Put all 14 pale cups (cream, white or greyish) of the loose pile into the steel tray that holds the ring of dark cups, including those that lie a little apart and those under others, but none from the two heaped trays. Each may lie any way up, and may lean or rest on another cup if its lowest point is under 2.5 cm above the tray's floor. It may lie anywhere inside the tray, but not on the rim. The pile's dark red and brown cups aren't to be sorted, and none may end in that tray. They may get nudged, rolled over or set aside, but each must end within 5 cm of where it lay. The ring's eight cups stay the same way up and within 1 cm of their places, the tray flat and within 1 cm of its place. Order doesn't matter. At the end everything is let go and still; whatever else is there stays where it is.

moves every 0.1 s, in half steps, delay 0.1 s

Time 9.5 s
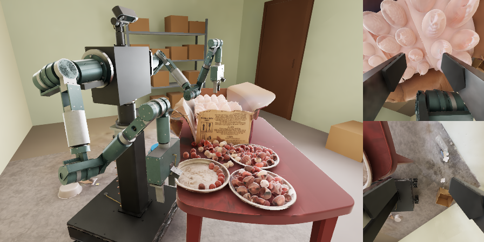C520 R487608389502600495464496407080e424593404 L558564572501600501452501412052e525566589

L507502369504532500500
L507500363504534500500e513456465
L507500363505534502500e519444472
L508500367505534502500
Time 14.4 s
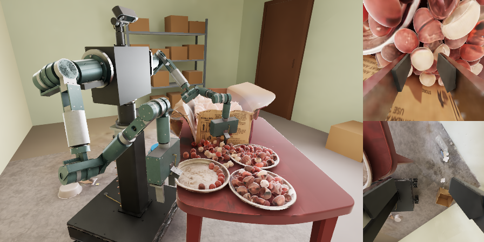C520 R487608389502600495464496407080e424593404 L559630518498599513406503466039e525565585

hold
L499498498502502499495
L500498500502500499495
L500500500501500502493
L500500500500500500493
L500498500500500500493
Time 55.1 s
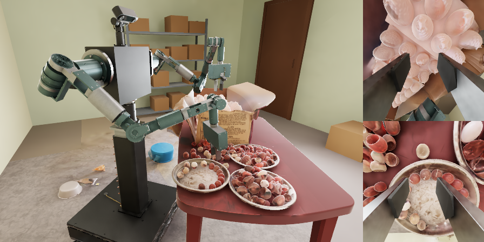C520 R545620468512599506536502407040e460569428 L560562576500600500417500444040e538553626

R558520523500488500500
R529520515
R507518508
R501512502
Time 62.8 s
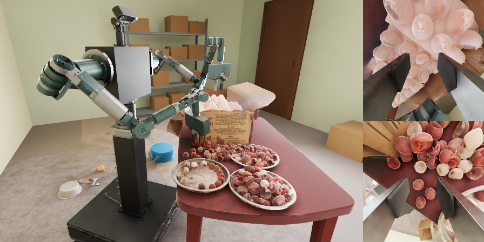C520 R525622511510598517560508420040e455574445 L560562576500600500417500444040e538553626

R503522514e509490490
R502514499
hold
hold
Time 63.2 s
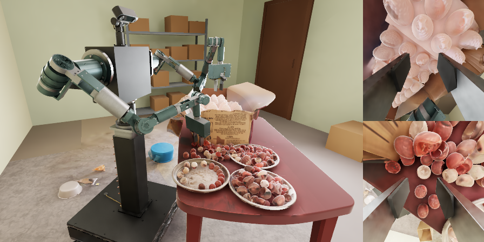C520 R525625514509598517561508421040e457572446 L560562576500600500417500444040e538553626

hold
R503512501
R506524504
R506534504
R507538506
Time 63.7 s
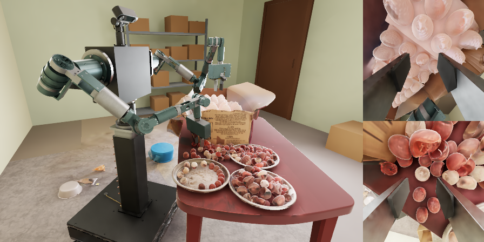C520 R527629515510598517560508421040e457572446 L560562576500600500417500444040e538553626

R504534505e504494494
R502526506e507494491
R503520503
R501520502
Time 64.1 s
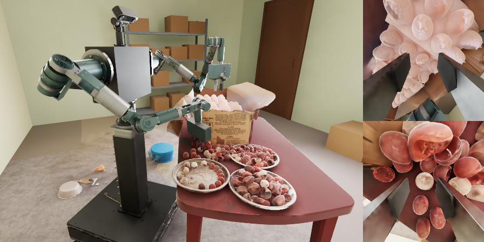C520 R528633518510598519561509421039e457571447 L560562576500600500417500444040e538553626

R497520491
R500500500500500500500
R500500500500500500500
R495504487
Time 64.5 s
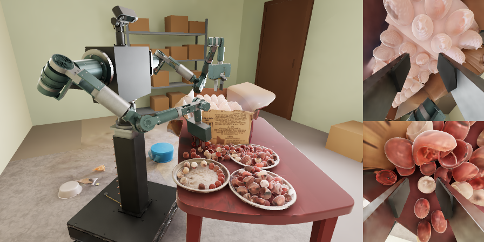C520 R528633519511597519562508422039e457571447 L560562576500600500417500444040e538553626

R498494494
R499498496
hold
hold
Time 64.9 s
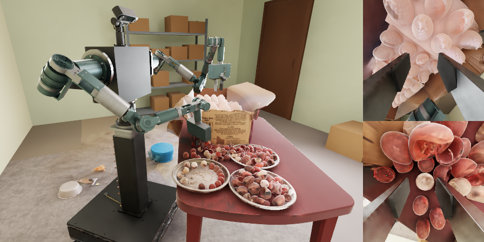C520 R528633517510598518562508422039e457571447 L560562576500600500417500444040e538553626

hold
R499500503499484496500
R498500505498468494500
R500502500501512502500
R501504497504560511500
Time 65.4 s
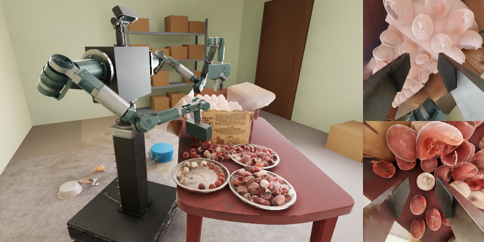C520 R528633518511598518567506426039e458571446 L560562576500600500417500444040e538553626

R502506499501508504500
R501508497495446491500
R502508493497494499500
R500508494504556511500e497502499
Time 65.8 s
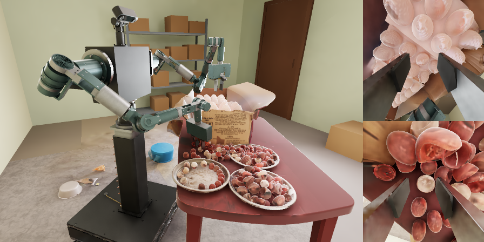C520 R528633518511598519567507426039e458570447 L560562576500600500417500444040e538553626

R500500500500500500500
R500500500500500500500
R499504498502524506500
R497504499501508502500
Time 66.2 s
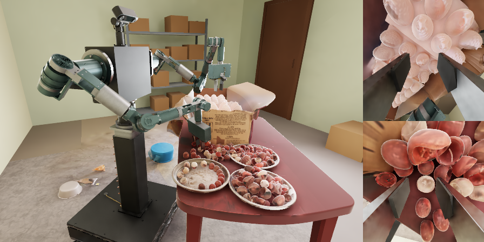C520 R529633518511598519553511416039e458570447 L560562576500600500417500444040e538553626

R499504498
R499504498
R495494493498496501500
R494484489498492501500
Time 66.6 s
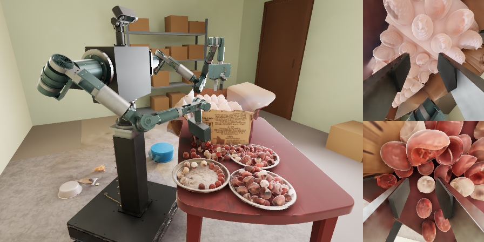C520 R528633518510598518554510416039e458570446 L560562576500600500417500444040e538553626

R496486489497488499500
R497490492499486496500
R499494496499492498500
Re505492492
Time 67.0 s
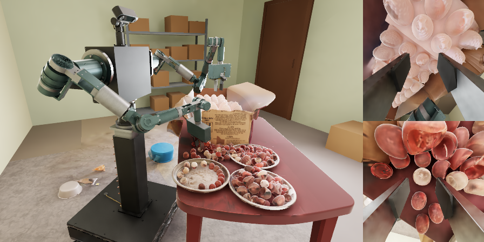C520 R527632515509598517559508420039e458570444 L560562576500600500417500444040e538553626

Re506494493
hold
hold
hold
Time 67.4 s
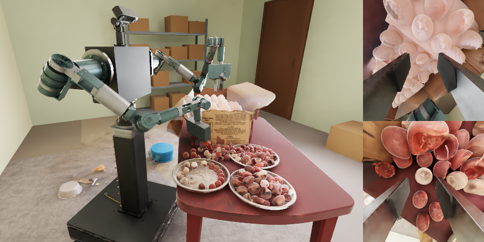C520 R526632516509598518560509421039e459570444 L560562576500600500417500444040e538553626

R499500498503510501500
R499500498505518502500
R499502498509532507500
R500500500514544510500
R499500498512540508500
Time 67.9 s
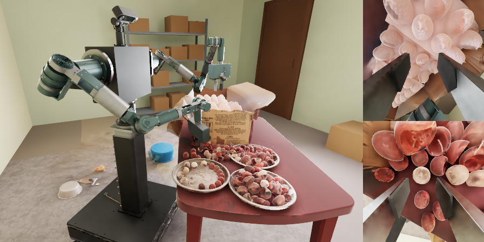C520 R527632515509597521543515411039e458571443 L560562576500600500417500444040e538553626

R499502498510534509500e495508487
R499506503507520506500e500502487
R500512500503510503500
R501514502
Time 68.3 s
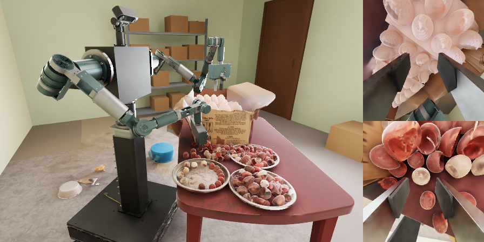C520 R527632515510596525523522405039e456574441 L560562576500600500417500444040e538553626

R501512504
R501512504
R500512504
R499510503e505492492
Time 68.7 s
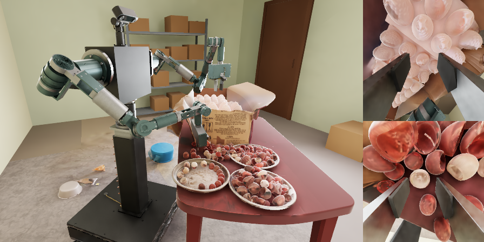C520 R527635515509596526521523405039e456574442 L560562576500600500417500444040e538553626

R501510502e507490491
R504506499
hold
hold
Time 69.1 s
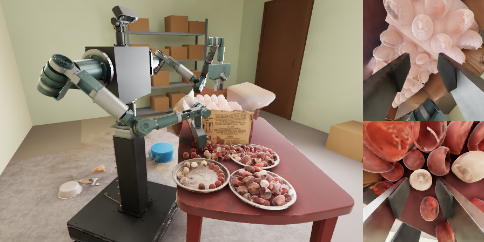C520 R527637516509596526522524405039e456573441 L560562576500600500417500444040e538553626

hold
R500500500500500500495
R500500500500500500495
R500500500500500500493
R500498500500500500493
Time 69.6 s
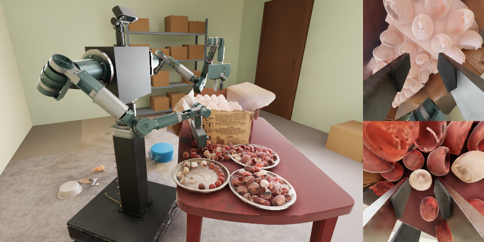C520 R527637516509596526522524405034e456573441 L560562576500600500417500444040e538553626

R500500500500500500493
R500500500499500498493
R500500500500500500493
R498500501500500500495e504494494
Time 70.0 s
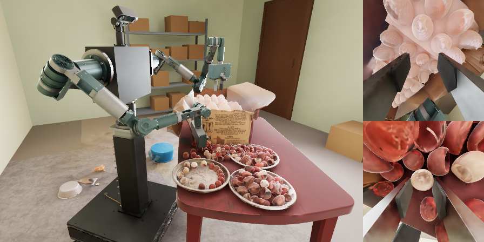C520 R527637516509596526522523405029e456573441 L560562576500600500417500444040e538553626

R500498500500500500495
R500500500500500500507
hold
hold
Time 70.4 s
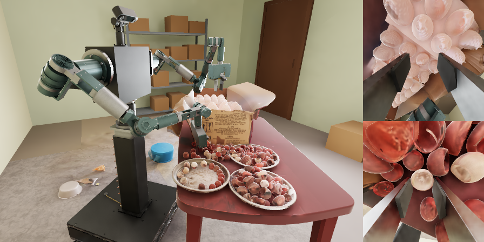C520 R527637516509596526521523405030e457572440 L560562576500600500417500444040e538553626

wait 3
R499486496
R497472492
R496448484
R495430481
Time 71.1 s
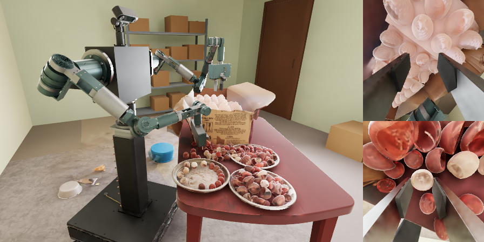C520 R526633515509596525521523405030e457572438 L560562576500600500417500444040e538553626

R494428466498504501500
R491432452499508503500
R486458418498520505500
R481486392496530508500
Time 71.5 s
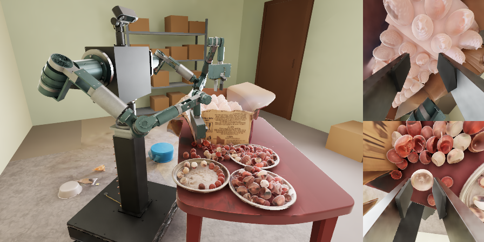C520 R524618506508597524516523404030e458570431 L560562576500600500417500444040e538553626

R476500377495534510500
R477502374495536510500
R476502372495536508500
R474504371495538508500
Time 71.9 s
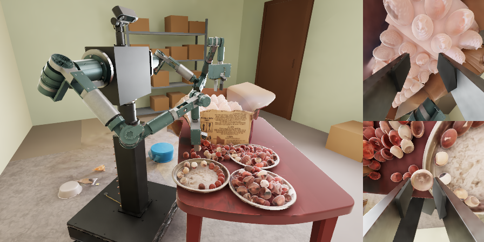C520 R519617480507598519489520403030e452573415 L560562576500600500417500444040e538553626

R476504377495536508500
R475504375493536509500
R475506375493536509500e451516450
R476508377494536507500e449518455
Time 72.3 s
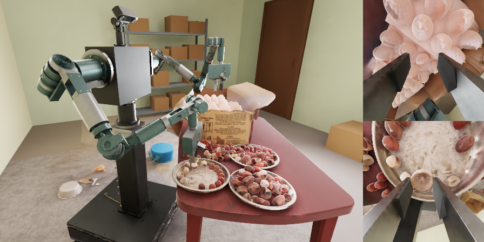C520 R513618450504599512459513410030e442576399 L560562576500600500417500444040e538553626

R482536411497528503500
R486562439497518503500
R490566472499508503500
R495560493
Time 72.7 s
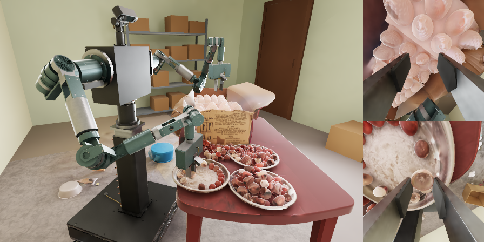C520 R510628436504599509445510417030e434580394 L560562576500600500417500444040e538553626

R498540501
R498526501
R498512501
hold
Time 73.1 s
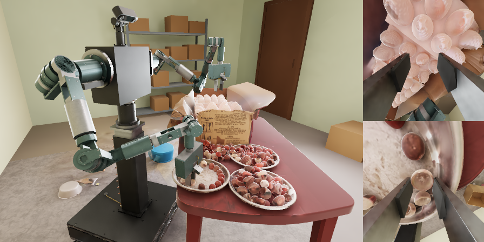C520 R510634436504599510445510417030e432582394 L560562576500600500417500444040e538553626

hold
hold
R500498500500500500514
R500498500500500500508
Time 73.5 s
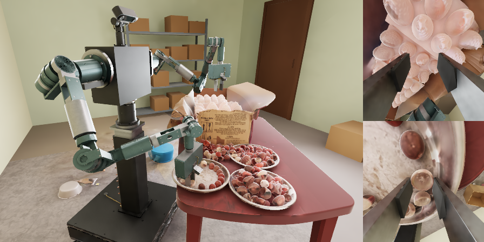C520 R510634436504599510445510417038e432582394 L560562576500600500417500444040e538553626

R499486498
R499472496
R507444506
R514420514499498498500
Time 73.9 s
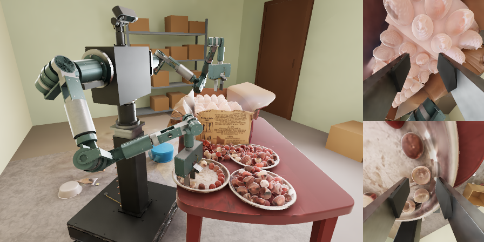C520 R509629436502600509445509417038e435580396 L560562576500600500417500444040e538553626

R541442557502492493500
R561474595501488491500
R565488612501488491500
R565492612501488491500e556494592
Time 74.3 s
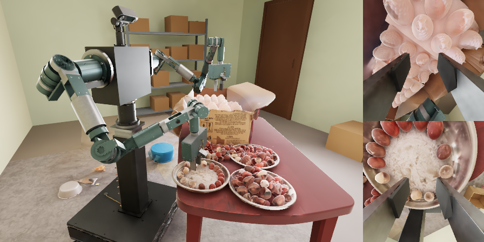C520 R518621450507599510450512414038e443577403 L560562576500600500417500444040e538553626

R565494612501486491500e551490596
R562494616502488493500
R563494611502488493500
R566492614501486491500
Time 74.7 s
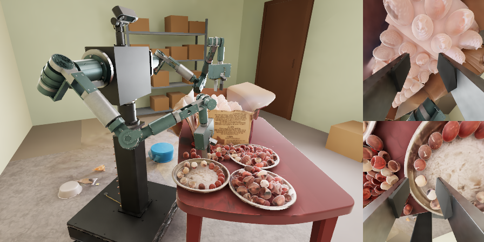C520 R533620473513599511459516410038e454573422 L560562576500600500417500444040e538553626

R562494609499488492500
R558492604500490494500
R547498585500492494500
R536502568500492496500
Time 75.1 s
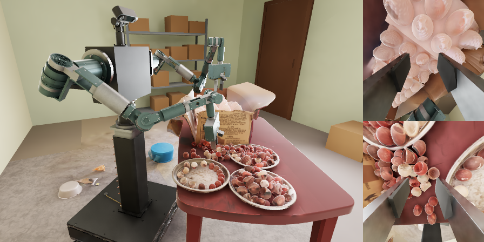C520 R546619495518598512468518407038e463564439 L560562576500600500417500444040e538553626

R522510543
R512514521
R503508509
Re504496492
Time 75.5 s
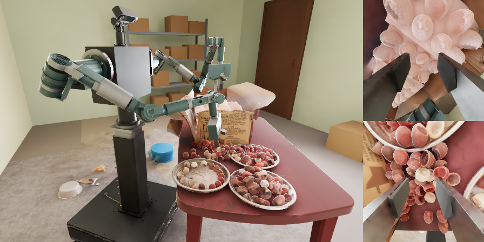C520 R550622503519597513470518406038e465559447 L560562576500600500417500444040e538553626

Re503496490
R501498497
R501500497
hold
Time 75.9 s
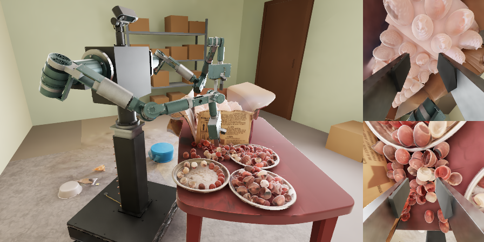C520 R551621503519597513471518406038e466558447 L560562576500600500417500444040e538553626

hold
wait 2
R501506502502504499500
R501514502502510499500
R501518502503514501500
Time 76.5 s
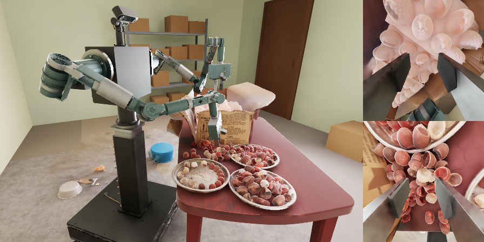C520 R551622503519597513469519407038e465558447 L560562576500600500417500444040e538553626

R501518504503514503500
R502512499501508502500
R501510502e504492494
R501516504500504500500e504490494
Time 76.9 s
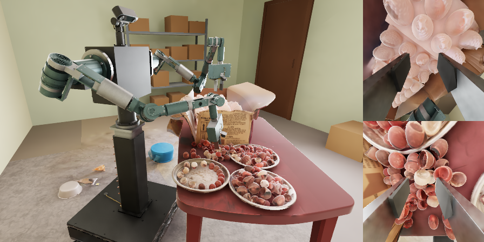C520 R551625503519597513461520410038e465559448 L560562576500600500417500444040e538553626

R503512497
R502510499
R503512501
R501512502
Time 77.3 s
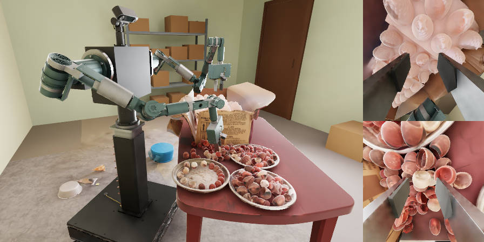C520 R552628503520597513460520411038e466558447 L560562576500600500417500444040e538553626

R501512504
R503512503
R503512501
R500506500
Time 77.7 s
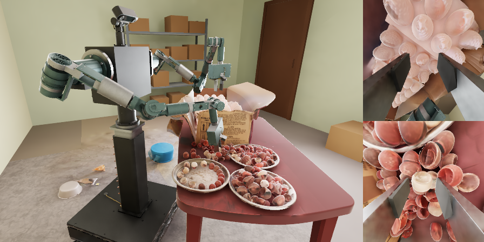C520 R552631504520597513460520411038e466558449 L560562576500600500417500444040e538553626

hold
hold
hold
R500500500500500500495
R500500500500500500495
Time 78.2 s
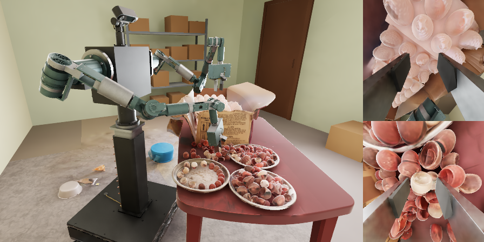C520 R552631504520597512460520411036e466557449 L560562576500600500417500444040e538553626

R500500500500500500493
R500498500500500500493
R500500500500500500493
R500500500500500500493
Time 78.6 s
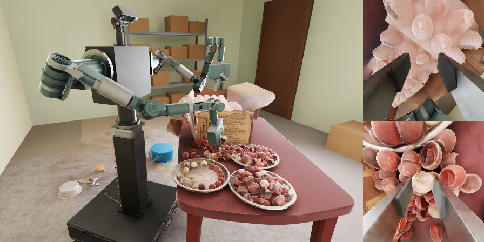C520 R552631504520597512460520411029e466557449 L560562576500600500417500444040e538553626

R500500500500500500493
R500500500500500500495
R497484497500500500495
R494468496500500500507
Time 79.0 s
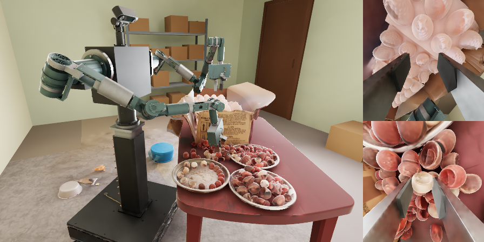C520 R552630504519597512460519411029e466558447 L560562576500600500417500444040e538553626

R486446486
R476428477
R452452441499500503500
R431480412498500505500
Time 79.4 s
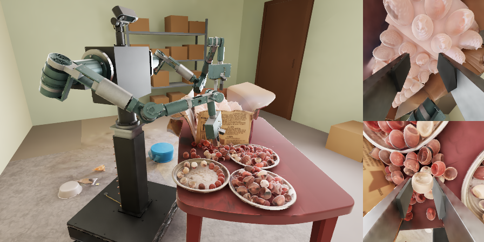C520 R547618500519597512460519410029e465560440 L560562576500600500417500444040e538553626

R422496394495500504500
R418504389496500506500
R418506389496500506500
R417506390494502507500
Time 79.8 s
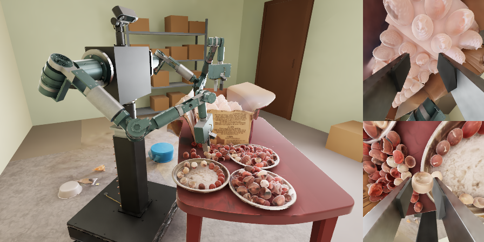C520 R528617475514599509459514410029e455570417 L560562576500600500417500444040e538553626

R417506390494502507500
R420508393495500504500
R434532414497500503500
R450556433497502503500e435532458
